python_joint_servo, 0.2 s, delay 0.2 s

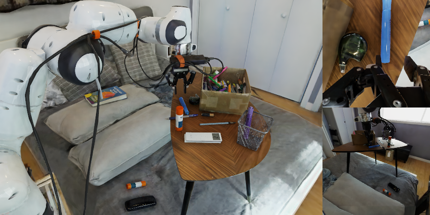R joints 4 33 11 -75 -11 103 -46, 685 115 59, -6 -12 -99, -90 44 0, 35. Camera 131 -523 575, 47 66 -58, 81 -59 -2
arm.servo_j([0.064, 0.575, 0.188, -1.316, -0.197, 1.797, -0.810])
arm.gripper.move(0.035)

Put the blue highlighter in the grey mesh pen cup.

arm.servo_j([0.080, 0.612, 0.178, -1.282, -0.224, 1.773, -0.802])
